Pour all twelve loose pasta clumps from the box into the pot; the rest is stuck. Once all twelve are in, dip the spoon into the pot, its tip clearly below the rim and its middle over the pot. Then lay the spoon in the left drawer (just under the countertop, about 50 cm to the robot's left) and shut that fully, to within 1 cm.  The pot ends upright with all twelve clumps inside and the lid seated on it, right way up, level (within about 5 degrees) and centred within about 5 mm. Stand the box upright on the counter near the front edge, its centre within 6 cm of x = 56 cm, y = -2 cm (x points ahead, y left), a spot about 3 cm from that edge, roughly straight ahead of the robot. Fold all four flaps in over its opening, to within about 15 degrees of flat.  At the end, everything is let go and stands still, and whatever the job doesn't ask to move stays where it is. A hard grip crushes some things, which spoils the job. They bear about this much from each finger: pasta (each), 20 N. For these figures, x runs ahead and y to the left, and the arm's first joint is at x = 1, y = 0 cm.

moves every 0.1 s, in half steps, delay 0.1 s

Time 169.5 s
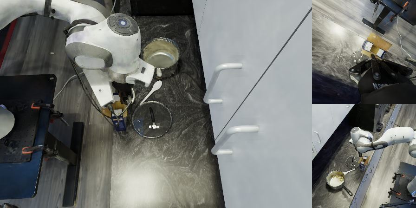C563 R475676341486599497460497591000e370576342

R546570514494566508500
R515552511498532504500
R491526511501516503500
R479496513503510493500
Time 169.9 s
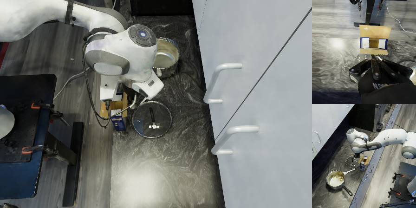C563 R480684341480598498493501600000e378581343

R473480512504506486500
R459482513503506477500
R449490510504504471500
R443506510504504471500
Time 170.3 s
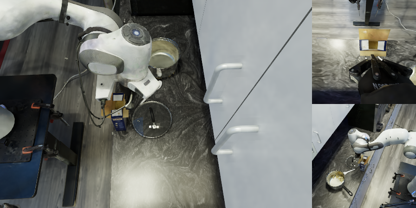C563 R478682342485599499495501600000e374578343

R442518507503502473500
R452522505503502477500
R465522504501502483500
R477510503501502487500
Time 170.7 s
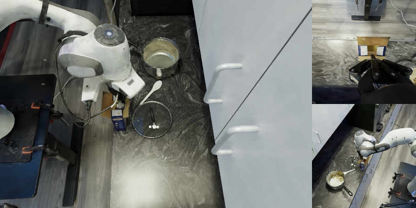C563 R472684342495600500495500600000e365573342

R486500502500502491500
R481474503500502489500
R473452501500502489500
R446438498500502485500
